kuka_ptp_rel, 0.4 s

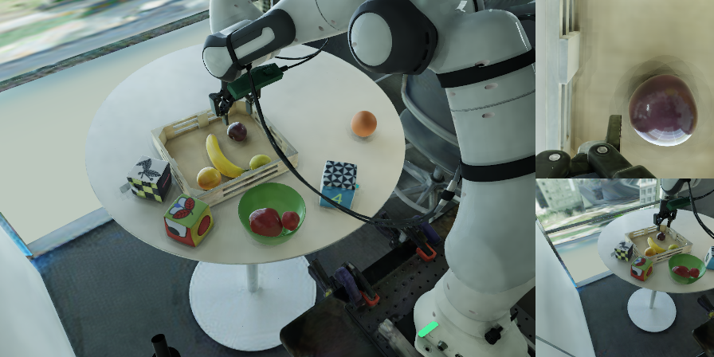R joints -4 42 11 -89 -9 129 10, 699 57 92, -2 0 -100, -1 100 0, 71. Camera -72 493 879, 53 -37 -76, -57 -82 0

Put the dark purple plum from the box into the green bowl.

PTP_REL {A1 0.36, A2 2.84, A3 -0.52, A4 0.96, A5 -0.41, A6 1.80, A7 0.26}
GRIP(72.4)
